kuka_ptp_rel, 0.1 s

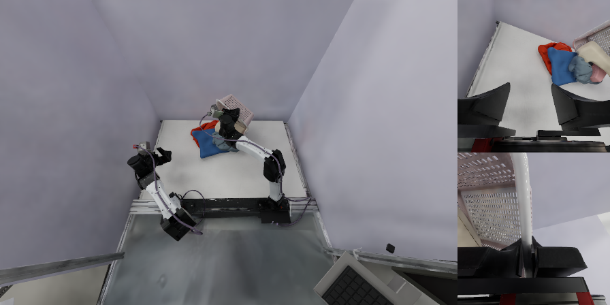R joints 45 113 99 20 58 -77, 473 -60 373, 97 -23 6, -13 -29 95, 11. L joints 42 41 36 -17 42 -5, 258 380 229, 96 -4 -27, 5 -94 33, 88. Camera -178 16 957, 52 -3 -85, -2 -100 3

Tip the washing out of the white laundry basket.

R: PTP_REL {A1 0.58, A2 0.61, A3 -1.35, A4 5.40, A5 -2.57, A6 -4.33}
R: GRIP(0.0)
